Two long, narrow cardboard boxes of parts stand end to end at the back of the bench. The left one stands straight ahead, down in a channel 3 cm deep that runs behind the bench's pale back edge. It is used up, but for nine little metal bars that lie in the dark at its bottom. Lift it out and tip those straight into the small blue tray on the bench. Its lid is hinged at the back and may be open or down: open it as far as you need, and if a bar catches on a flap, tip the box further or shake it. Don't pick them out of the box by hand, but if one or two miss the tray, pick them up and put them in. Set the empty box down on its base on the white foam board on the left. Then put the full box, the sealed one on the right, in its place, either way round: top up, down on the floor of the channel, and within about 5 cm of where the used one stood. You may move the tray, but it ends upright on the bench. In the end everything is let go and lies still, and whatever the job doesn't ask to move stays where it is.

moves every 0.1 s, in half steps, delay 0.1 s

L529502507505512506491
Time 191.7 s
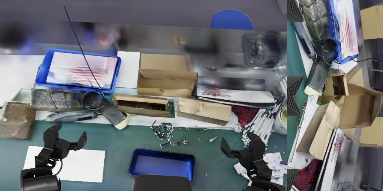C566 R598781334483558580597497523108e586769208 L424787343523560577595503470108e420769216

L559506513511524509491
L551510507507520507493
L551514507507518507488
L562508514511524511491
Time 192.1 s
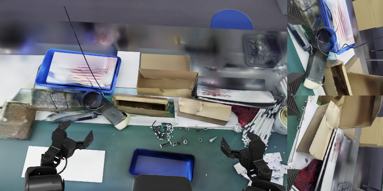C566 R598781334483558580597497523108e586769208 L433787345529556577590510458099e417767214

L551512507507520505493
L551512509507520507488
L561512512511524511490
L551508509509520507493
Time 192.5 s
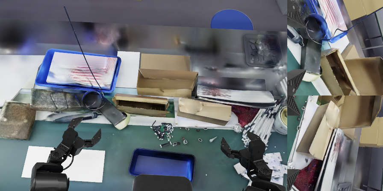C566 R598781334483558580597497523108e586769208 L443788348536553576583518448089e414766215

L551510509507520507488
L562508514511524509491
L551506509509518507493
L549508511507518507489e475496532
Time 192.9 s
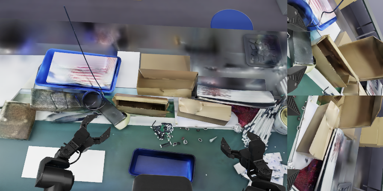C566 R598781334483558580597497523108e586769208 L456789350546550573571528436075e409765221

L564506514511526509490
L549506511509520507493
L549508511509518509488
L564508514511524511490
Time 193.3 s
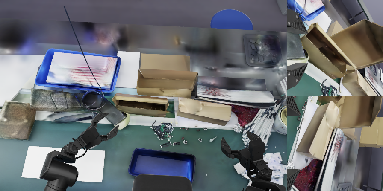C566 R598781334483558580597497523108e586769208 L467791353554548569559537428065e404764228

L551506511509520507493
L549506511509520507489
L562508514511526511491
L549506511509520507493
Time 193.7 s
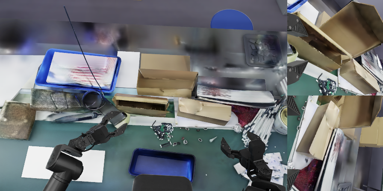C566 R598781334483558580597497523108e586769208 L477792355560547565547545424055e402765235

L549506513509518507488
L562508514511524511490
L551504511509520507493
L548508516509520509489
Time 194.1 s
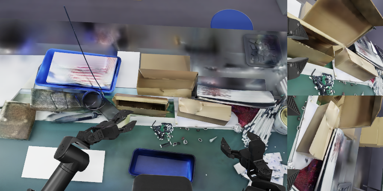C566 R598781334483558580597497523108e586769208 L489793357567547558531553421041e403766246

L558516519511526511491
L546510516509518507493
L538518519509516507500
L542524520509520509500
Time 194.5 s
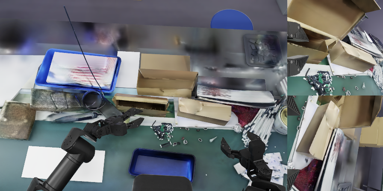C566 R598781334483558580597497523108e586769208 L500796360573547550514561422031e406767258

L538524521509520507500
L521512514504510504500
L513514513502506504500
L519514510504510504500
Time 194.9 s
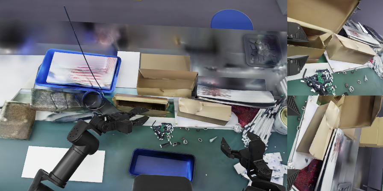C566 R598781334483558580597497523108e586769208 L505799363576548544503565424031e410768265

L519516510504510504500
L513514511504508504500
L511510509502506504500
L509508507502504504500
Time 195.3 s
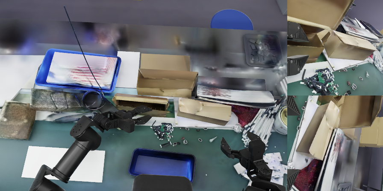C566 R598781334483558580597497523108e586769208 L509802365577549541496567426031e412767270

L511506505502506502500
L511508505502506502500
L509508507
L509504505502502502500
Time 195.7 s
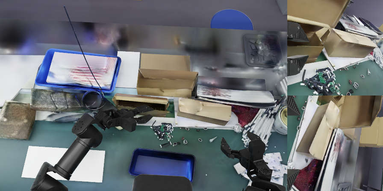C566 R598781334483558580597497523108e586769208 L511804366578550539493568427031e414767273

L504502504
hold
hold
hold
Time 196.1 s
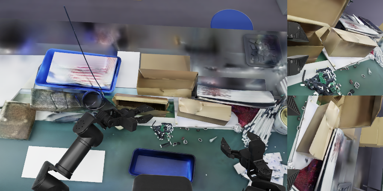C566 R598781334483558580597497523108e586769208 L512804367578550538492569428031e416767275

hold
L508504517484500501500
L513510535466500503500
L515516535462500504500
L510530519462500504500
L507538507462498506500
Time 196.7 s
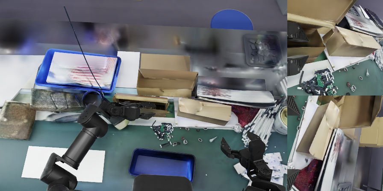C566 R598781334483558580597497523108e586769208 L514807371577558527490553416031e422766282

L504536504462498506500
L504526500460500504500
L502520500460498506500
L500506504468498505500
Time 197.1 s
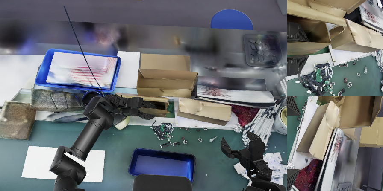C566 R598781334483558580597497523108e586769208 L515815370574567506488523403031e431763292

L500496504476500502500
L500494504478500502500
L500496502476498502500
L500498502486498501470
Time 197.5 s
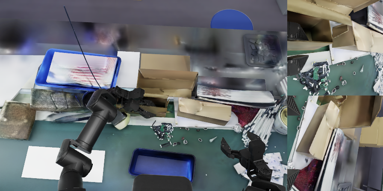C566 R598781334483558580597497523108e586769208 L516815370573568494488504401031e436759298

L498500502496500500470
L500500498500500500480
hold
hold
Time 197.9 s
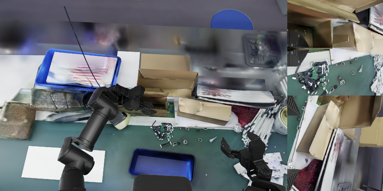C566 R598781334483558580597497523108e586769208 L516815371572568492488500401003e438758299

hold
hold
L509452507
L519406512
L515376507
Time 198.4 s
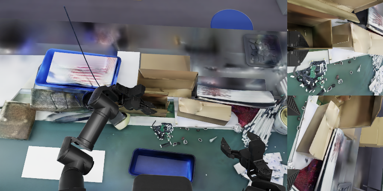C566 R598781334483558580597497523108e586769208 L516809371572569491489498401003e437758300

L501374494e465480509
L497426494e474484506
L502474500
L504502496
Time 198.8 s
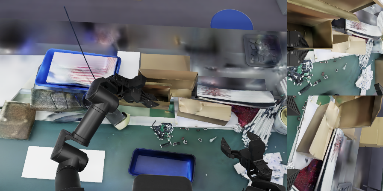C566 R598781334483558580597497523108e586769208 L517790371573568492489500401003e433755301

hold
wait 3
L509498471508512499498
L519496442516522501498
L515500446514520501498
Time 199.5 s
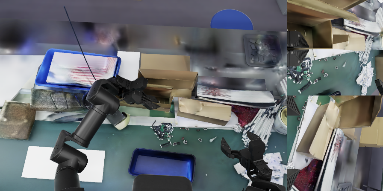C566 R598781334483558580597497523108e586769208 L519790367572569491483504401003e432756300

L517498446516520501498
L518498438520522500498
L517498446516520501498
L515500446516520501498
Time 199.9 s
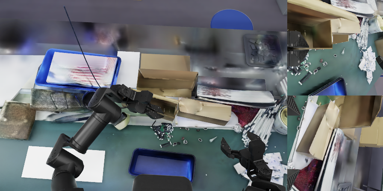C566 R598781334483558580597497523108e586769208 L522789356571570489471515406003e428758296

L519496440520524500498
L515498446514520501498
L515498448516520501498
L519498440522524500498
